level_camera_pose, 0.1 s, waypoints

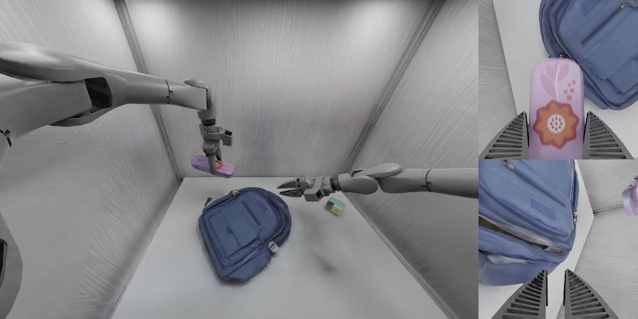R 223 532 507, -68 59 44, -41 -80 44, 25. L -118 412 559, 1 99 12, -18 12 -98, 89. Base. Camera 675, 0 55 83, 100 0 0
R556633377432559544459420544025 L470603390501599512482512402089 B500500500

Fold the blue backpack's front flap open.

R554637362422556529454418534027 L471603390501599512482512402082
